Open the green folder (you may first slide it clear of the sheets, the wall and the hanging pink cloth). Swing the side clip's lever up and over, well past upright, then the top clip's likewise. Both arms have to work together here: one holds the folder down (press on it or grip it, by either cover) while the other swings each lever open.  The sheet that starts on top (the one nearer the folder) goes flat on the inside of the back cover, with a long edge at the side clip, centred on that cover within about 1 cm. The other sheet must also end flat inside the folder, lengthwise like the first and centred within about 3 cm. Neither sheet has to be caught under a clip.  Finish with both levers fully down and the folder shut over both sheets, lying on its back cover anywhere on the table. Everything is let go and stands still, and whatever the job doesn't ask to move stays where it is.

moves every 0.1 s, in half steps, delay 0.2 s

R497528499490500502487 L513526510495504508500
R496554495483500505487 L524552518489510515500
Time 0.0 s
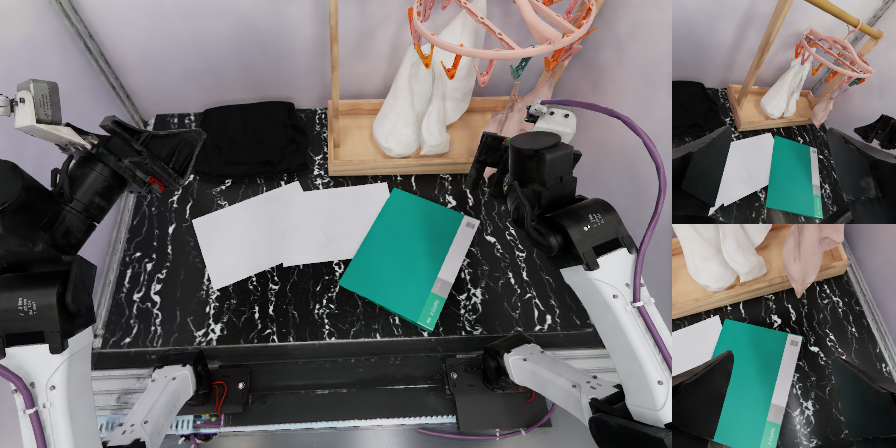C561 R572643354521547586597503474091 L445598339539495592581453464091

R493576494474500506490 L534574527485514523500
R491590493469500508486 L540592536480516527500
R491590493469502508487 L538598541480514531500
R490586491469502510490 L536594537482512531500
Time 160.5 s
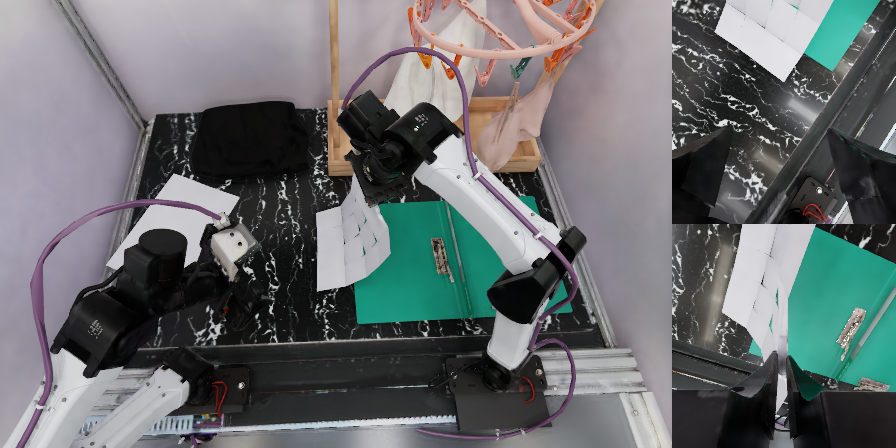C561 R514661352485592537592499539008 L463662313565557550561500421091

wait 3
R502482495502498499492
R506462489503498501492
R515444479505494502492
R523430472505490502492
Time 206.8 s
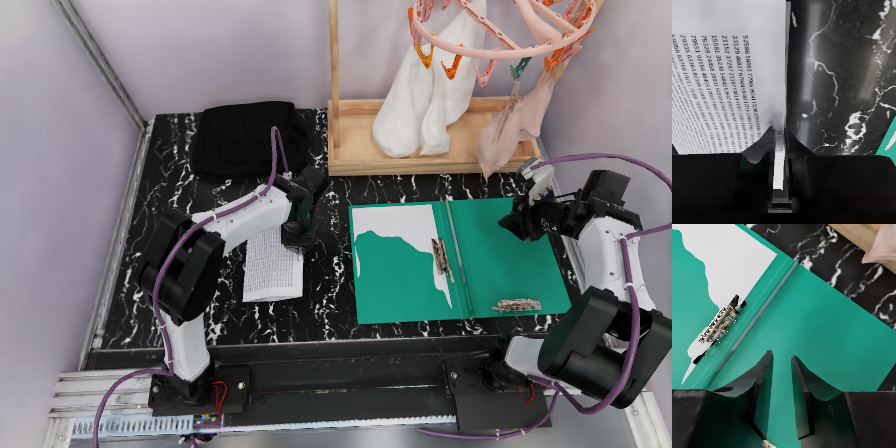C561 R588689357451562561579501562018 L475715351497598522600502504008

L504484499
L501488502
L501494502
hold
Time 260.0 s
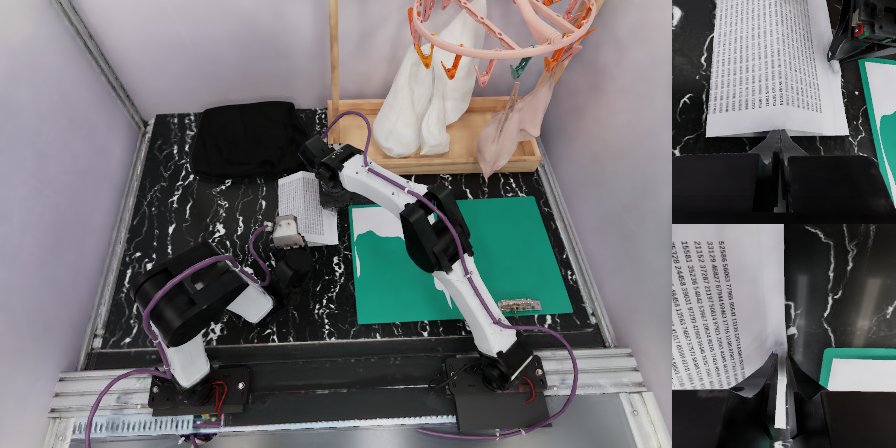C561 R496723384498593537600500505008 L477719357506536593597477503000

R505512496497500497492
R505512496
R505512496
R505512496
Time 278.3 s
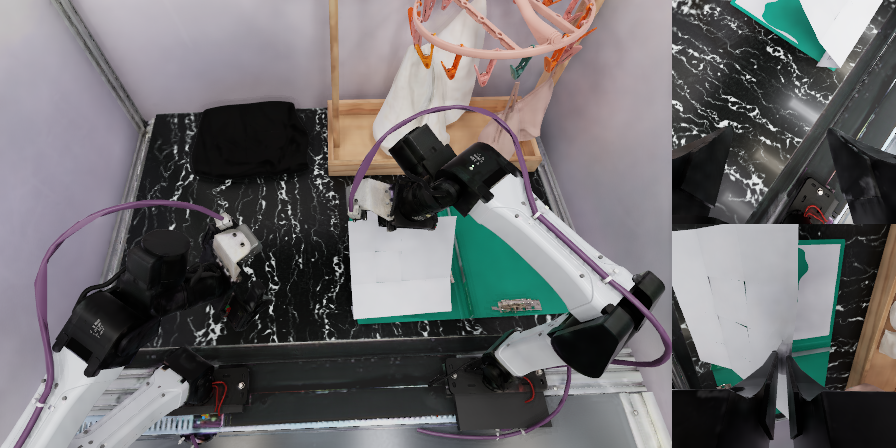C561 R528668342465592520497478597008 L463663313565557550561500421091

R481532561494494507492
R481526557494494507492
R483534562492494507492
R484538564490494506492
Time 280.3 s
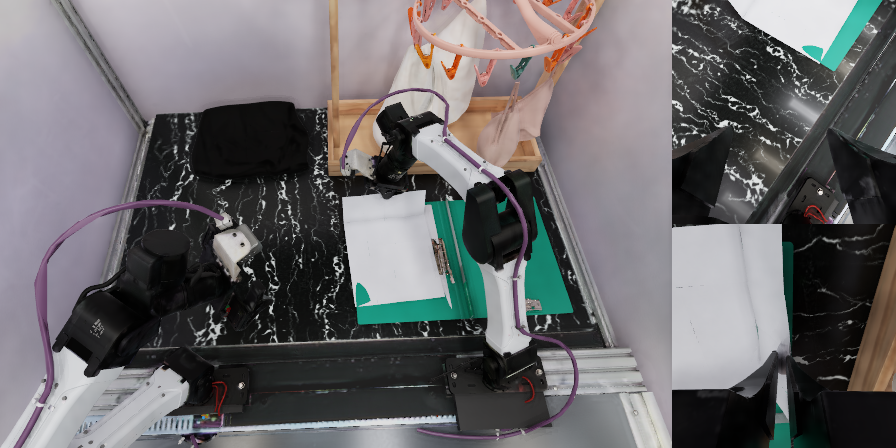C561 R526709383464593503497495600008 L463663313565557550561500421091

R492522497493498505492
R490512497496498506492
R490516497495498504492
R493522494495498504492
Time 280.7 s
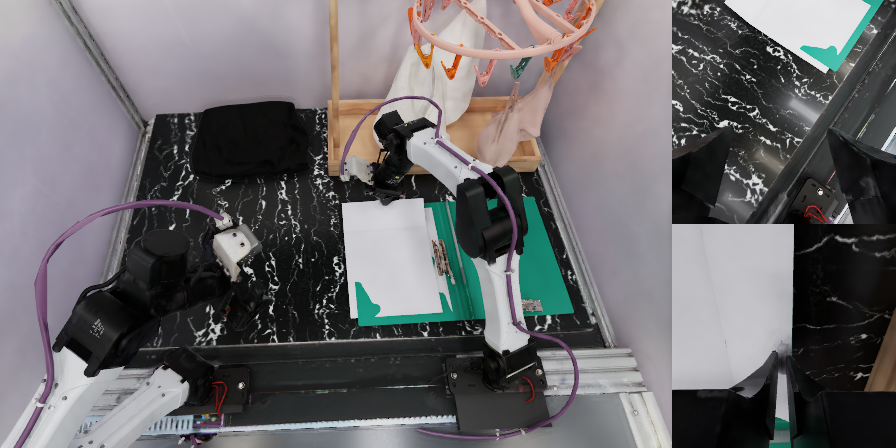C561 R525715383465594499496499600008 L463663313565557550561500421091

R495528491493498503492
R496530491493498503492
R498528488490498502492
R498526484490498502492
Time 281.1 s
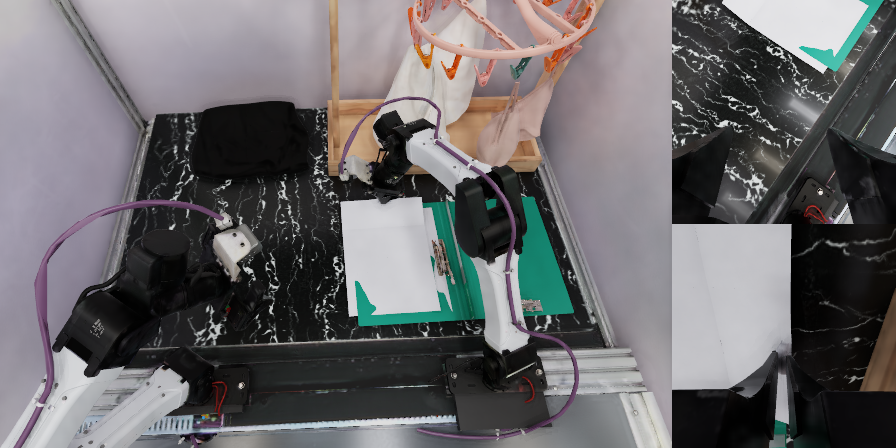C561 R525716385464593501496497600008 L463663313565557550561500421091

R500520483490498502492
R500514483492498501492
R500512483490498502492
R500512483490498502492
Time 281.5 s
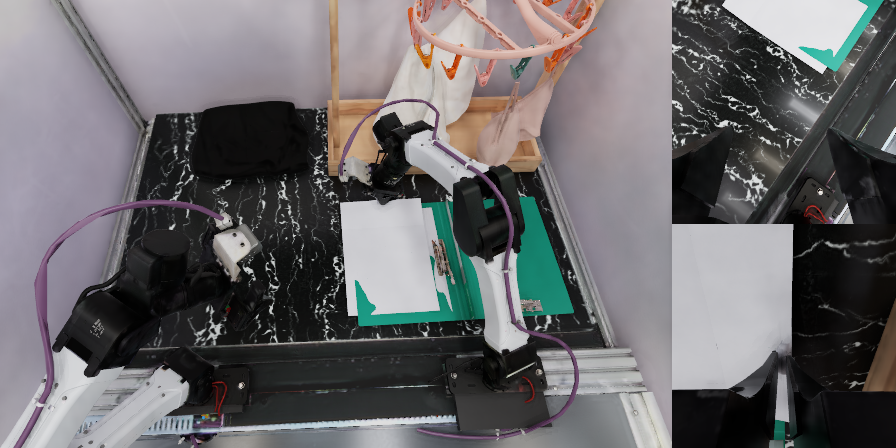C561 R524718385464593501496498600008 L463663313565557550561500421091

R502512482490498502492
R502510484492498501492
R503506486494500500492
R505504490
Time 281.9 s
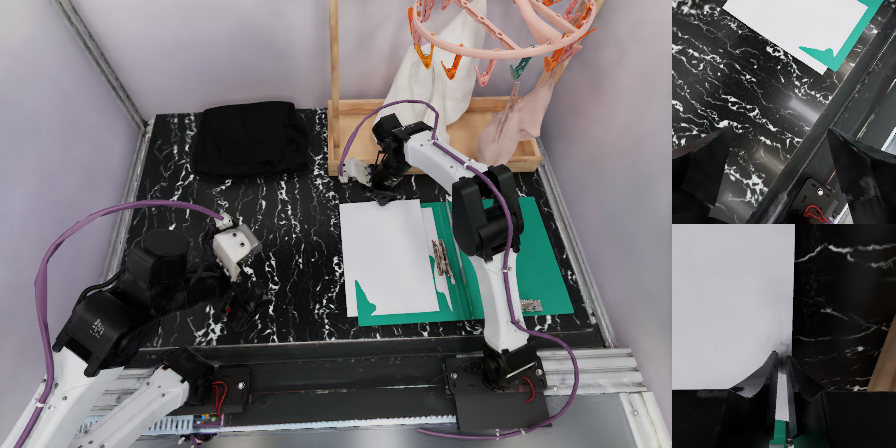C561 R524719385463593499495499600008 L463663313565557550561500421091

R504502494
hold
hold
hold
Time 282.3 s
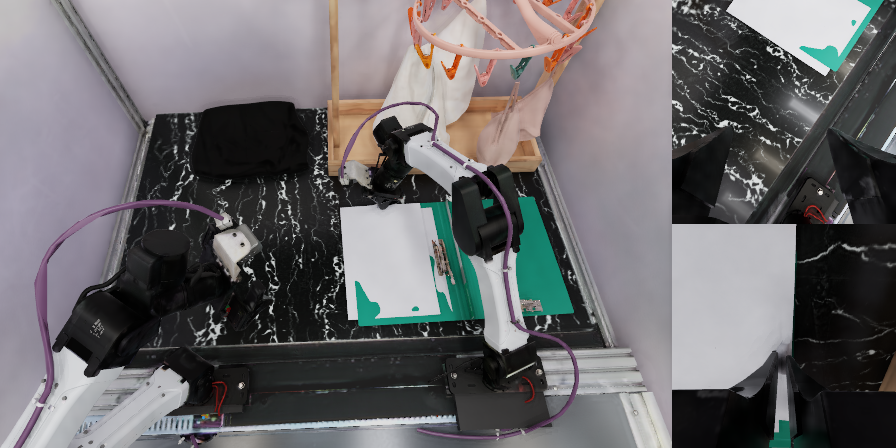C561 R524720383463593496495502600008 L463663313565557550561500421091

R499496503
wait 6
R507500502
R515502501
R522502500
R525502499
R522494502
R513488506507496502492
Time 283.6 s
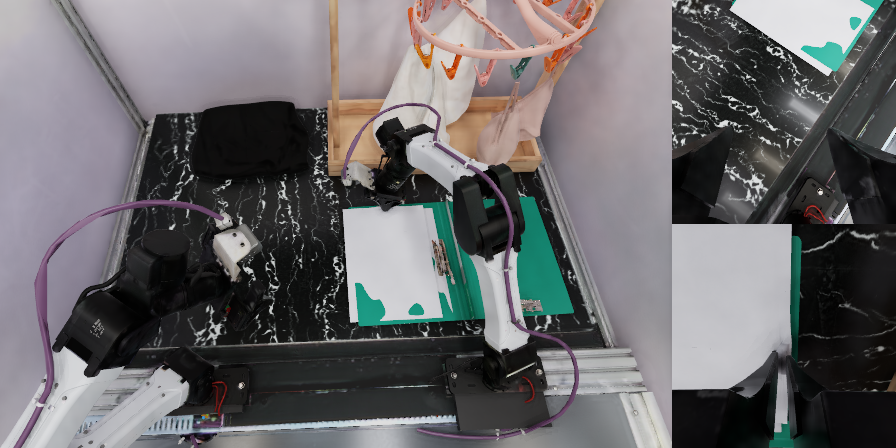C561 R527722382464593495496504600008 L463663313565557550561500421091

R509484507508496503492
R511484506509496501492
R516484507507498502492
R517486506507498502492
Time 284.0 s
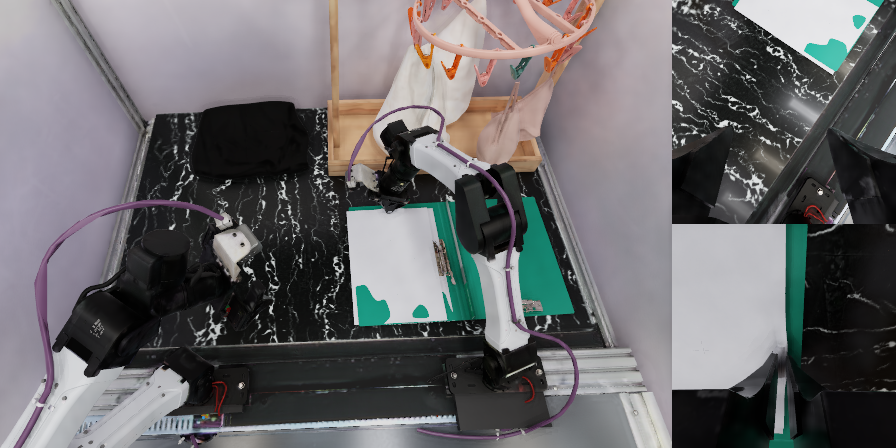C561 R529723381464593494496505600008 L463663313565557550561500421091

R516486507506498500492
R513486506506498500492
R508486505508498499492
R506486504506498500492
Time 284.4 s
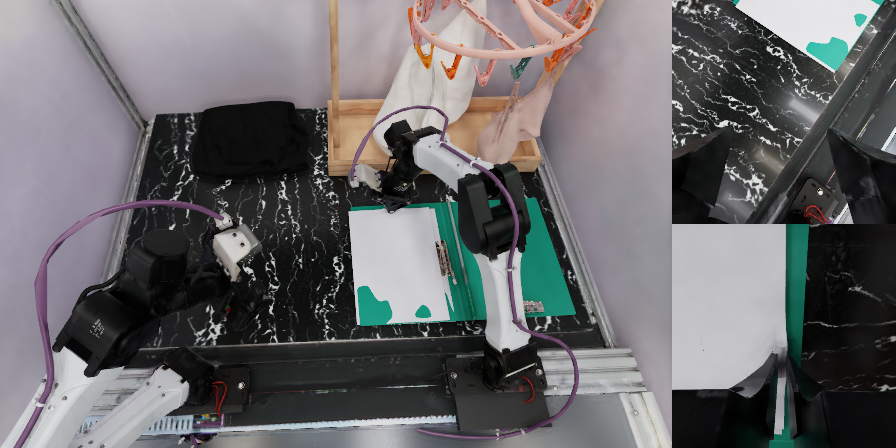C561 R530723382463593494496505600008 L463663313565557550561500421091

R506486504506498500492
R507486506506500498492
R506486504506500498492
R507486506
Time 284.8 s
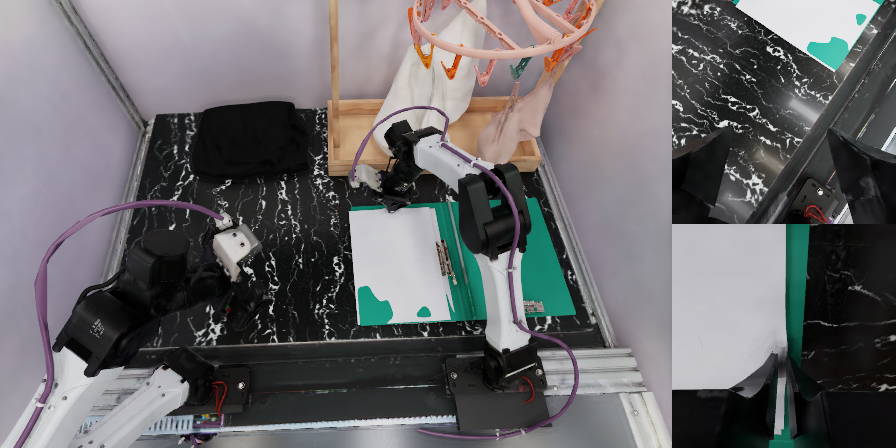C561 R530723382463593494495504600008 L463663313565557550561500421091

R504488505
R502492506
R501498504
hold
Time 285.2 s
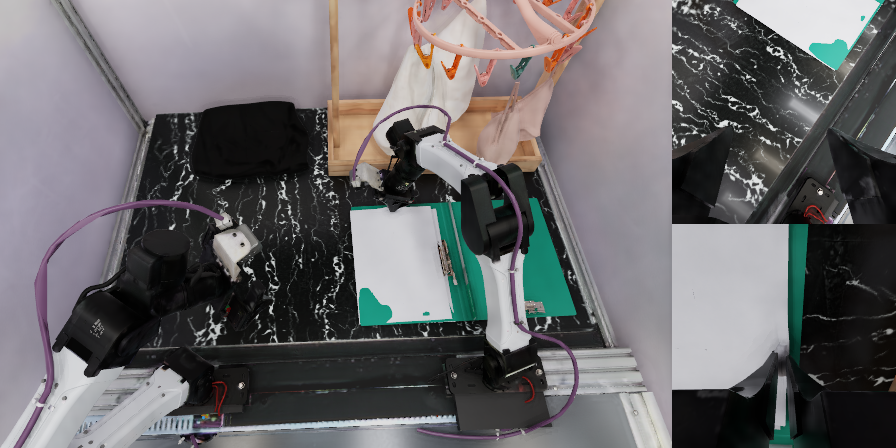C561 R531721382463593496495502600008 L463663313565557550561500421091

hold
hold
hold
hold
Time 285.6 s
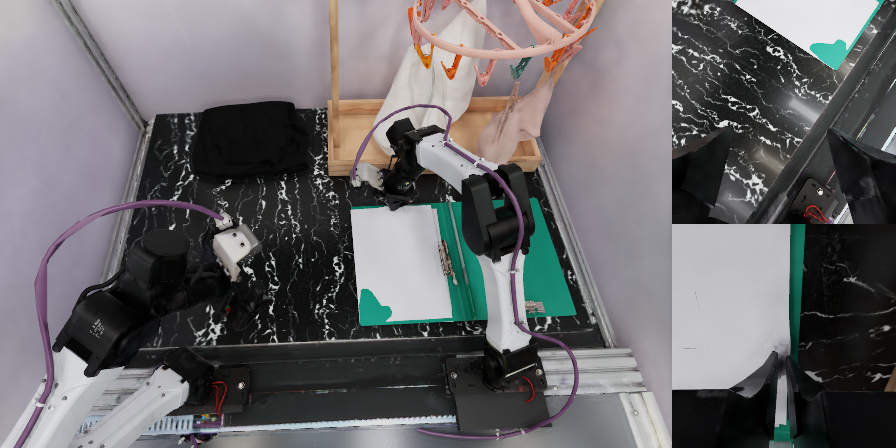C561 R531721382464593497495502600008 L463663313565557550561500421091

hold
R498504501
R498506501
R498506501500500500514
R497506499500500500510
R499506498498500501509
R499506498
R497504499
R497504499
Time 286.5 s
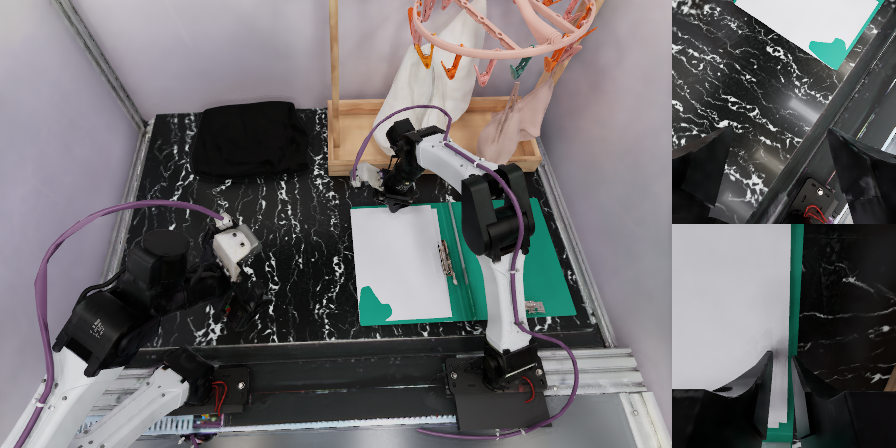C561 R531721382464593497495501600018 L463663313565557550561500421091

R497486499
R497468499
R497426499
R497384503
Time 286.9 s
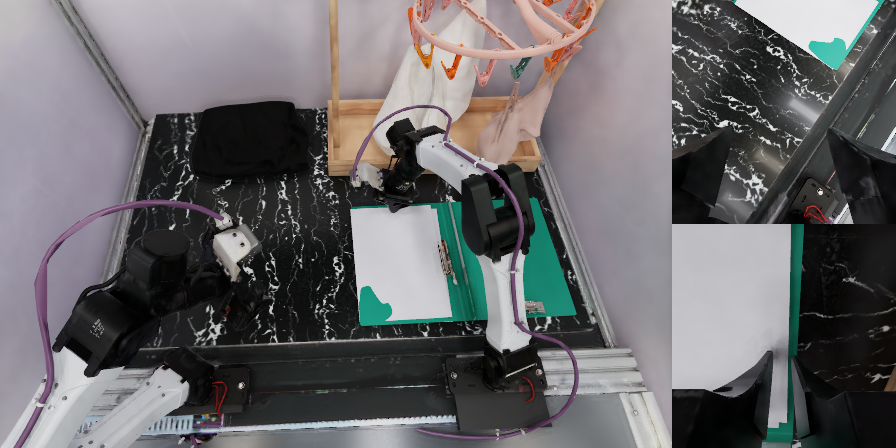C561 R531721382464593497495502600018 L463663313565557550561500421091

R496394506
R499424498
R504462483
R502482484
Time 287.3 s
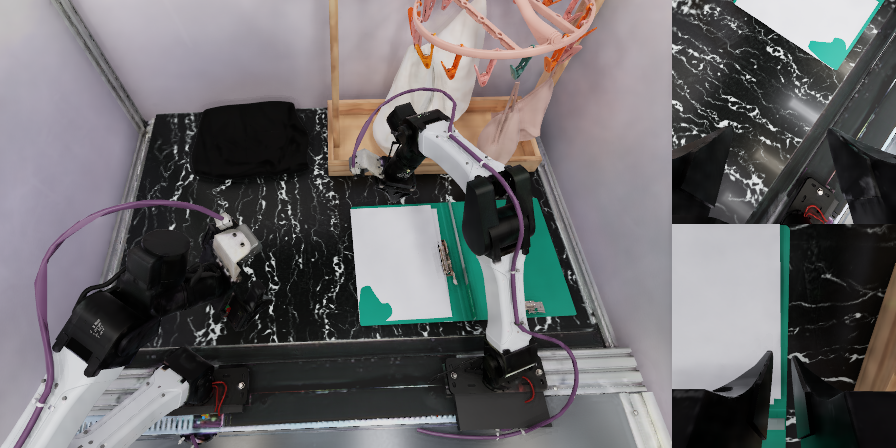C561 R530710384463593498495500600018 L463663313565557550561500421091

R500486496
R497484503
R495486508505500502500
R495490508505500502500
